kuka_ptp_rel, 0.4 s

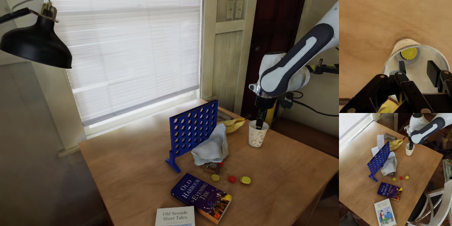R joints -41 17 2 -132 -1 150 -32, 414 -328 98, 1 0 -100, 9 100 0, 38. Camera 444 526 605, 41 -78 -47, -90 -43 -6

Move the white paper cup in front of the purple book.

PTP_REL {A1 -2.33, A2 -4.83, A3 0.26, A4 4.16, A5 5.72, A6 -11.33, A7 -3.75}
GRIP(38.1)
